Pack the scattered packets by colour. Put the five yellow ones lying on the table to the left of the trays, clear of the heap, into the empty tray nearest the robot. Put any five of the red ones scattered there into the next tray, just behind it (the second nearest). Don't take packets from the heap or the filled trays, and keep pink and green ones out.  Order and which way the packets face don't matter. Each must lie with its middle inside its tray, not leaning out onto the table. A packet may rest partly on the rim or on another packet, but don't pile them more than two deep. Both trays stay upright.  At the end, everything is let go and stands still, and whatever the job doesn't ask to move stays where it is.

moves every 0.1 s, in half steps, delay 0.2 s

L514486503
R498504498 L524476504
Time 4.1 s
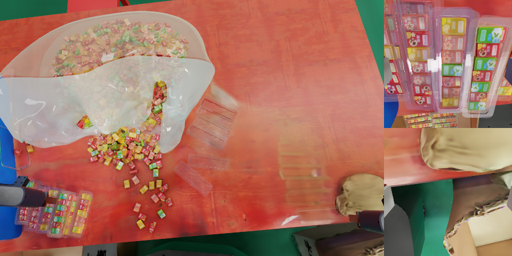C572 R610689245500600502600500496090e616674186 L376690259500600496600499494089e367674205

R498504498 L553460512500504500500
L575450517
L598462523502506500500
L614476526502508500500
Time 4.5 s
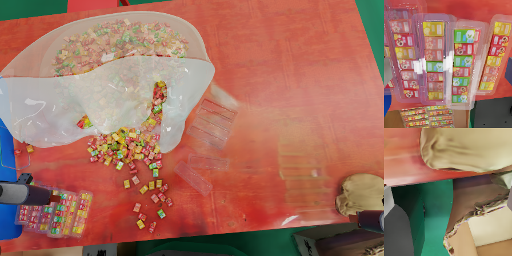C572 R610689245500600502600500496090e616674186 L384683260500600496600499493089e373672210

L626490528502508500500
L634498529502508500500e569478517
L636502527502510500500e563476518
L634502529502510500500
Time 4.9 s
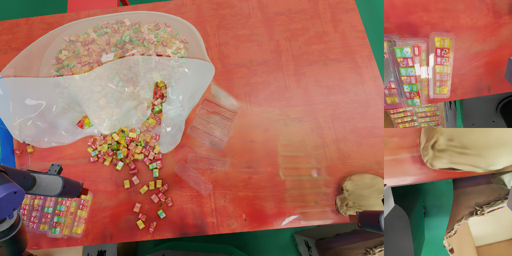C572 R610689245500600502600500496090e616674186 L408678266500600497599500488089e389667217

L628502527502508500500
L622500526502508500500
L604500521502506500500
L589500518502506500500e528468524
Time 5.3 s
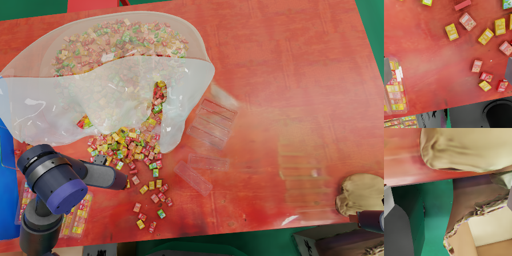C572 R610689245500600502600500496090e616674186 L436679271500600499598500482089e403661221

L561502514e508476524
L537504512
L516504505
L504502500
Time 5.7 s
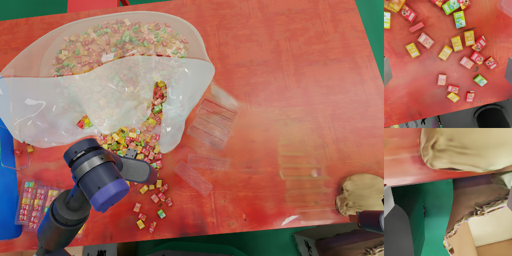C572 R610689245500600502600500496090e616674186 L453678275500600500598500479089e409655224

hold
L500504500
L500504500
L498504500
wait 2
L492504499500512500491
L484506497500522500491
L468534494500546500476
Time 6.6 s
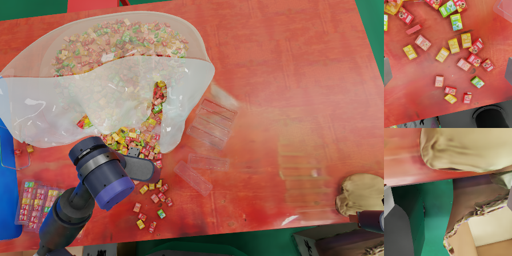C572 R610689245500600502600500496090e616674186 L454678275500600500597500478087e409655225

L455560493500568500479e412528502
L445584492498584500474e390532497
L439594490500596502480
L443582490500586502488
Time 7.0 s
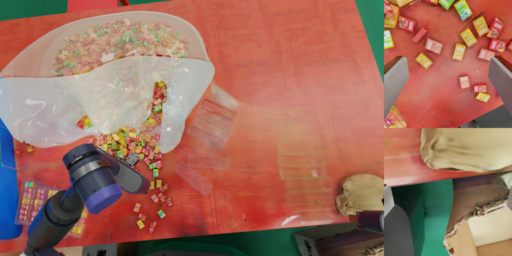C572 R610689245500600502600500496090e616674186 L447687274500600500580500440056e397659225

L447566490500576502493
L462540495500552500500
L472520494500530500500
L488508497500514500500
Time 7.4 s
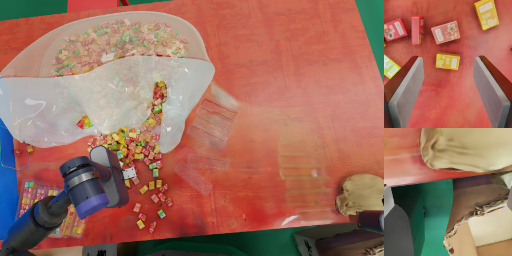C572 R610689245500600502600500496090e616674186 L436702272499600500531500405038e378663223

L496508500
L500504500
hold
hold
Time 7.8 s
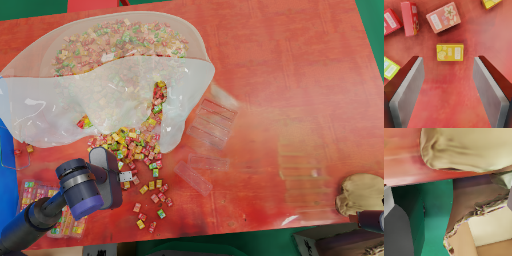C572 R610689245500600502600500496090e616674186 L434704272500600500522500402038e373663222

hold
L500508500
L502514496
L500520496
L500524498
L500524498
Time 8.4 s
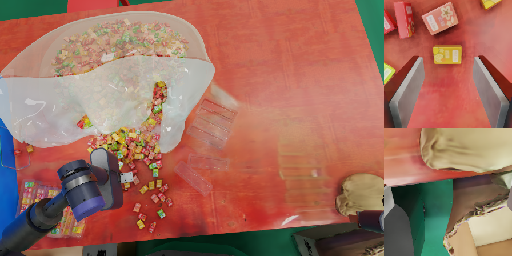C572 R610689245500600502600500496090e616674186 L434706271500600500522500402038e373664221

L500520498
L500512500
L500506500
L500502500500500500480
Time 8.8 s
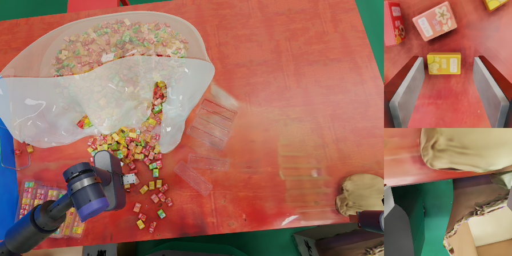C572 R610689245500600502600500496090e616674186 L435710271500600500522500402038e373665220

L500502500500500500480
L500500500500500500493
L500500500500500500493
L500500500500500500493
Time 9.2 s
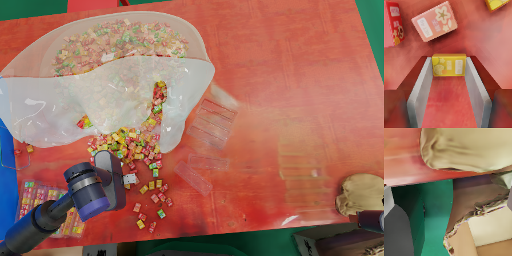C572 R610689245500600502600500496090e616674186 L435711271500600500522500402025e373665220

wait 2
L500488500
L500476500
L502462500
L504452500
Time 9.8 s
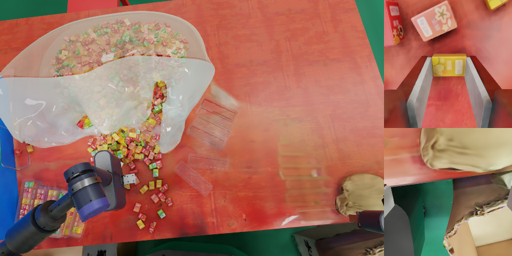C572 R610689245500600502600500496090e616674186 L434710271500600500521500402025e373665220

L532462504500490500490
L561476508500482500490
L599488509500472500504
L623496512500460500500
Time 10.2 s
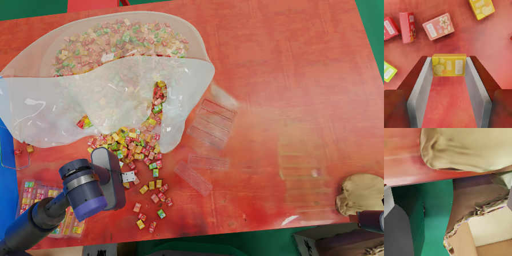C572 R610689245500600502600500496090e616674186 L438702271500600500527500404025e379662223

L641498511500452498490
L647500510500448498490
L639502511500456500504
L627506509500462500500
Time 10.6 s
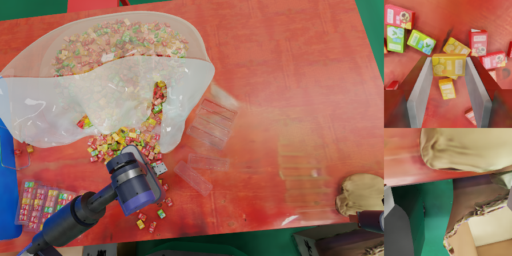C572 R610689245500600502600500496090e616674186 L464702273500600499556500417025e401657225

L593506508502474500490
L562506504502484500490e535462516
L530504502500492500504e505474522
L506502504
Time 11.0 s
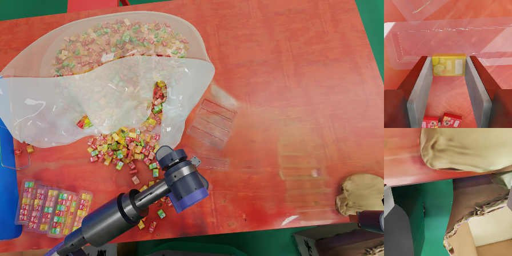C572 R610689245500600502600500496090e616674186 L487703275500600500575500434025e419649225

L498502502500500500490
hold
L500500500500500500504
hold
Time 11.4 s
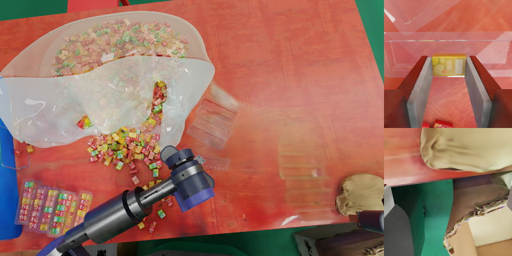C572 R610689245500600502600500496090e616674186 L489704276500600500576500435025e420646227

L500506498500500500490
L502512498
L500516500500500500504
L500516500e487494513
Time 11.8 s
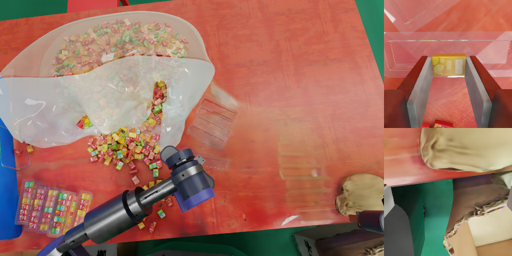C572 R610689245500600502600500496090e616674186 L489704276500600500576500435025e419646228

L500512500500500500490e485490517
L496506502
L498502502500500500514
L500500500500500500505
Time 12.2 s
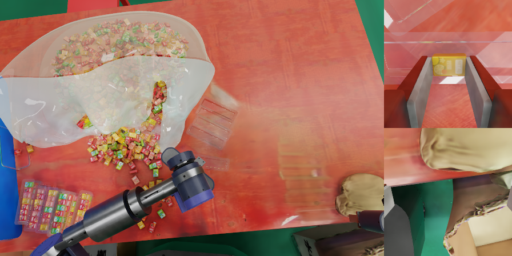C572 R610689245500600502600500496090e616674186 L489708275500600500576500435025e418646229

hold
hold
hold
hold
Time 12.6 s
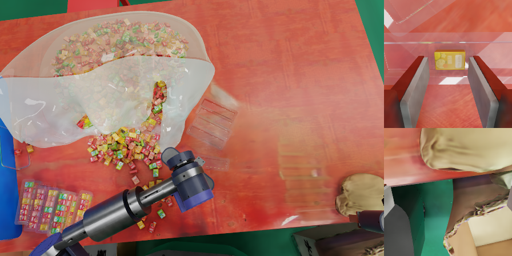C572 R610689245500600502600500496090e616674186 L489708275500600500576500435030e417645229

hold
L500492500
L500484500
L484476497500488500500
L468470494500478500500e463504517
L439480492500452500500e443522510
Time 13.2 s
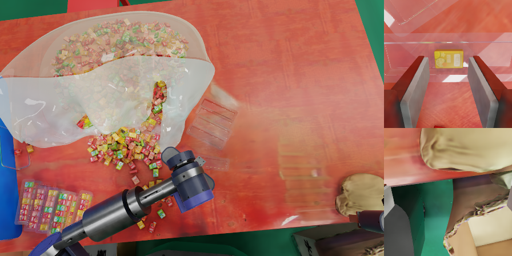C572 R610689245500600502600500496090e616674186 L489705276500600500577500437030e416646229

L415490490500430500500
L407506486500426500500
L411512486500426500500
L431516489498446500500
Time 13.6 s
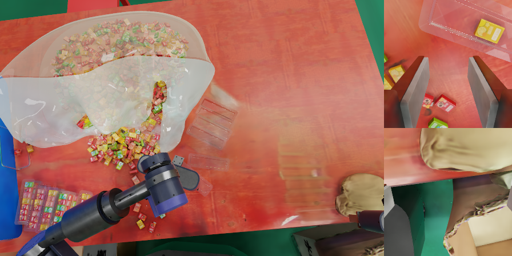C572 R610689245500600502600500496090e616674186 L475701274501600500596500472030e406651229

L451514491498468500500
L476510494500484500500
L492508499
Le492496507
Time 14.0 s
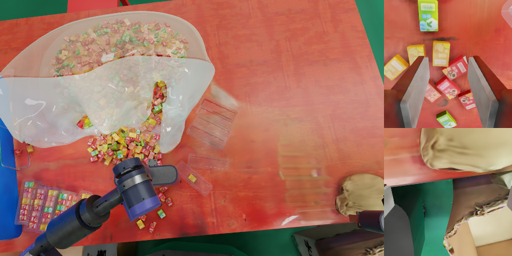C572 R610689245500600502600500496090e616674186 L463704272501600500600499507030e399659224

Le495496508
hold
hold
hold
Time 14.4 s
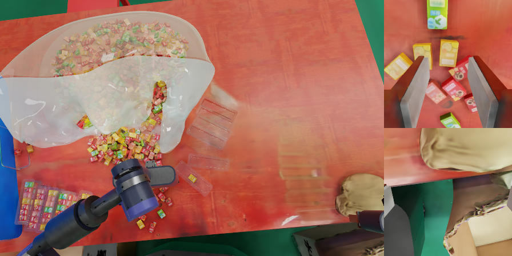C572 R610689245500600502600500496090e616674186 L462705271500600499600500508030e397659224

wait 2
L500506500500502500483
L498514500500502500483
L498518500500500500487
L498520500500500500491
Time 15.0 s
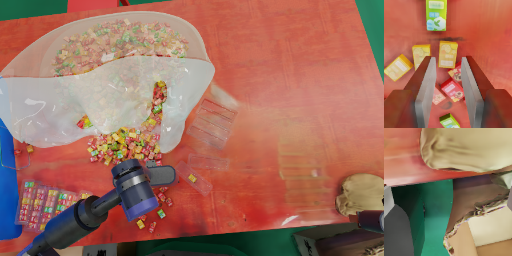C572 R610689245500600502600500496090e616674186 L462705271500600500600500508017e397659224

L498516502
L500512500
L500510500
L500508500
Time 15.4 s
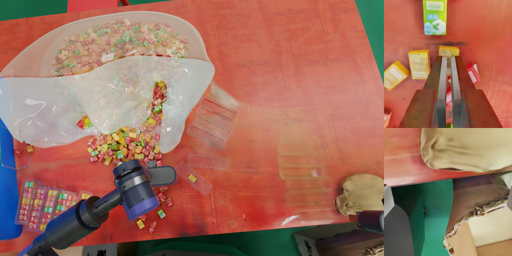C572 R610689245500600502600500496090e616674186 L462708272501600500600499508003e396660223

L502504502
L506502506
L511502509
L513500511
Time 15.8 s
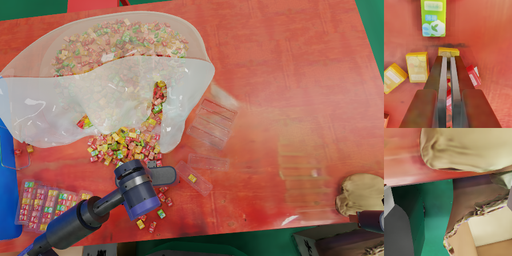C572 R610689245500600502600500496090e616674186 L462709272500600500600500508003e396660223

L511500511e503486516
L509502507e501488514
L504494504
L502486502
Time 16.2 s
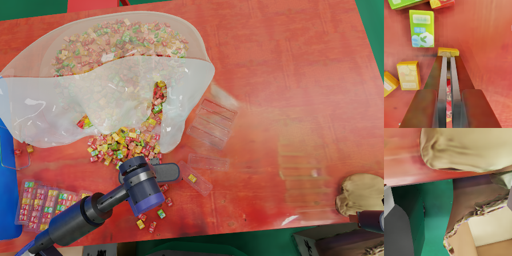C572 R610689245500600502600500496090e616674186 L464709274500600500600500508003e397658225

L500482502500500500518
L502480502500500500518
L502484502500500500513
L502490502500500500508
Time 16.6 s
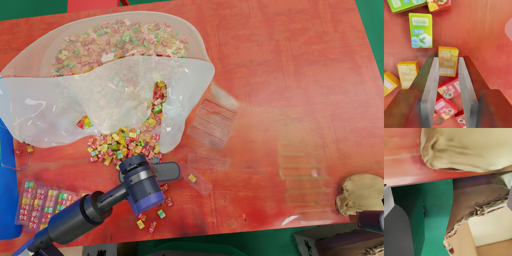C572 R610689245500600502600500496090e616674186 L464708275500600500600500507018e398657226

L502494500
hold
hold
hold
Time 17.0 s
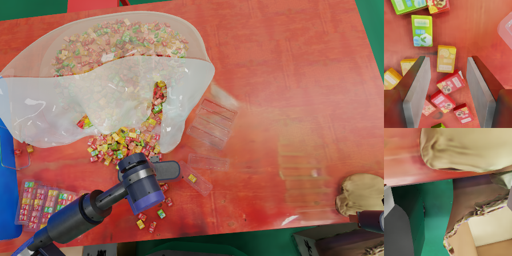C572 R610689245500600502600500496090e616674186 L465706275500600500600500507028e398657227

L498506498
L496512496
L496518496
L498520496
L498518498
L500516498
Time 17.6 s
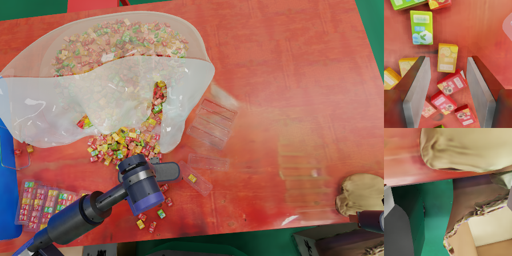C572 R610689245500600502600500496090e616674186 L464707274501600500600499507028e398657226

L500510500
L500506500
L500502500500502500481
L500502500500502500481
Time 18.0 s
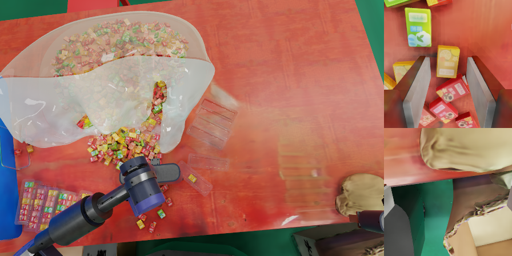C572 R610689245500600502600500496090e616674186 L464710274501600500600499508028e397658225

L500500500500500500493
L500500500500500500493
L500500500500500500493
hold
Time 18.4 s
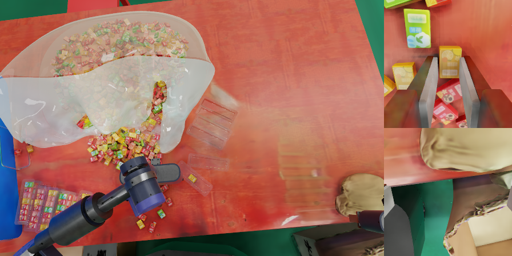C572 R610689245500600502600500496090e616674186 L464710274501600500600499507016e397658225

L500490500
L498480500
L530470498500520500490
L564464496500540500490
L604474493500572500504
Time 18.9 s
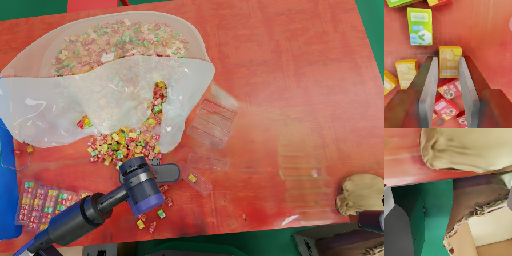C572 R610689245500600502600500496090e616674186 L465708274500600500600500504016e399657226

L630490489500598500500
L612500490500578500490
L586504494502552500490
L544506497500526500504
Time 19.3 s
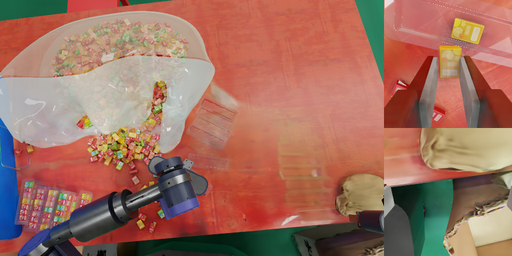C572 R610689245500600502600500496090e616674186 L486705272500600499587500451016e411647231

L514504497500506500500e501482512
L500502500500500500490e491490513
hold
L500500502500500500504
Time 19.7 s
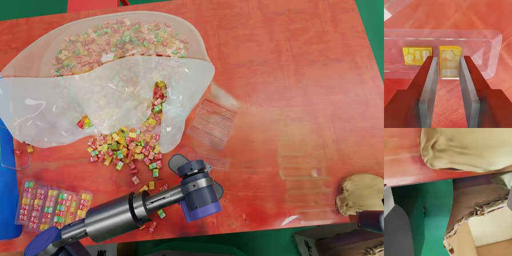C572 R610689245500600502600500496090e616674186 L494706271499600499577500437016e418641232

hold
L500498500500500500490
hold
L500500500500500500504
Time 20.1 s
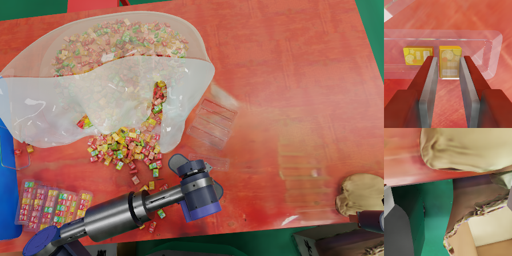C572 R610689245500600502600500496090e616674186 L494706271499600499577500437016e417641233

L500504502
L500506502500500500490
L500506502
L500506502500500500504
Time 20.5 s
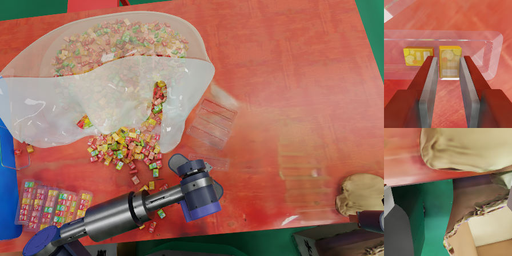C572 R610689245500600502600500496090e616674186 L494706271500600499578500437016e417641233

L500506500e491490513
L500502500500500500490e489488515
L496500502500500500514
L498500500500500500505
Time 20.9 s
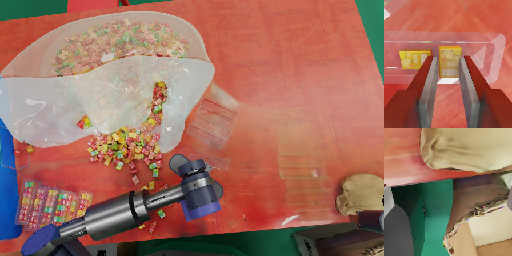C572 R610689245500600502600500496090e616674186 L494708271500600499577500437016e417640234

hold
hold
hold
hold
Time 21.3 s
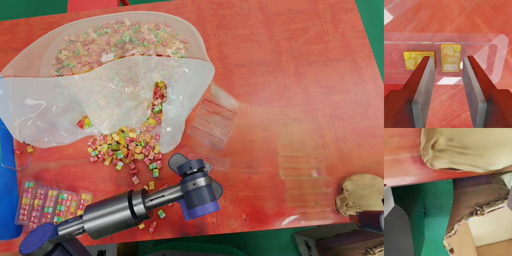C572 R610689245500600502600500496090e616674186 L494707271500600499577500437021e416639234

hold
L500492500
L500484500
L482474499500502500500
L464468496
L427476493500504500500
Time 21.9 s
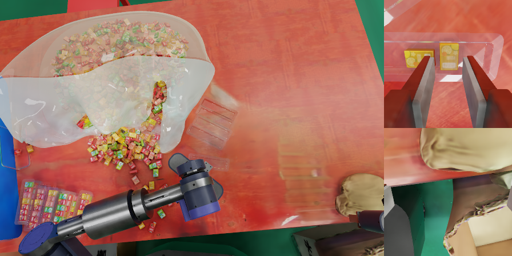C572 R610689245500600502600500496090e616674186 L493705271500600500577500436021e415639235

L401486489500508500500e401530515
L381498488500510500506e386538506
L371506489500510500506
L377512486500508502500
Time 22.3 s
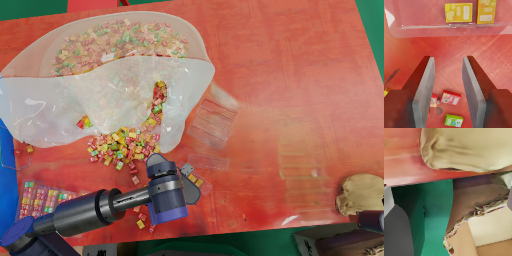C572 R610689245500600502600500496090e616674186 L478700270500600500574500433023e400644237

L387514488500508502500
L417514490
L441514494
L474510496
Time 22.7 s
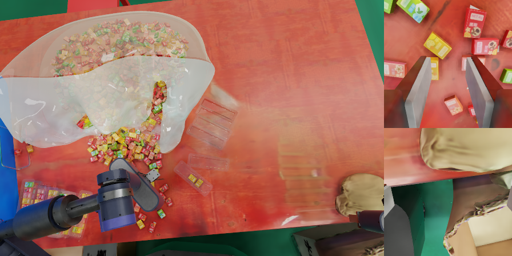C572 R610689245500600502600500496090e616674186 L454702267500600500570500429027e379650236

L492508499
hold
hold
hold
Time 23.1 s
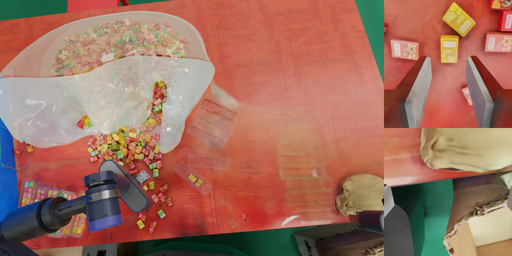C572 R610689245500600502600500496090e616674186 L448704266499600500570500429027e373652234

hold
L500506500500502500500
L500512500
L500520498
L500526498
L500524498
